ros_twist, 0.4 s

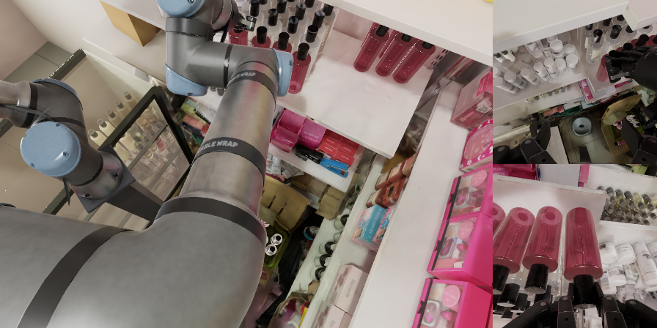R 542 276 167, 61 33 -72, -48 88 0, 28. L 371 365 302, 46 0 -89, 1 -100 1, 88. Camera 189 -182 645, 23 28 -93, 77 -64 0

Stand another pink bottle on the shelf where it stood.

right_twist: {linear: {x: 0.015, y: 0.006, z: -0.033}, angular: {x: 0.00, y: 0.00, z: 0.00}}
right_gripper: {position: 0.000}
left_twist: {linear: {x: 0.000, y: 0.000, z: 0.000}, angular: {x: 0.00, y: 0.00, z: 0.00}}
left_gripper: {position: 0.088}
